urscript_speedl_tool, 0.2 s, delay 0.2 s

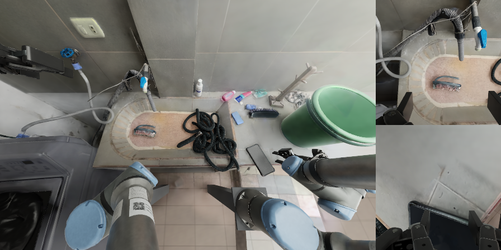R 511 695 112, -28 88 39, 38 48 -79, 49. L -357 233 255, 2 89 46, 100 -3 1, 87. Camera 750, 0 91 41, 100 0 0

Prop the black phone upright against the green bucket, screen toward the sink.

speedl(in_tool([-0.004, 0.048, -0.026, 0.41, -0.07, -0.07]), a=5) # right
rq_move(111) # right
speedl(in_tool([0.000, 0.000, 0.000, 0.00, 0.00, 0.00]), a=5) # left
rq_move(1) # left
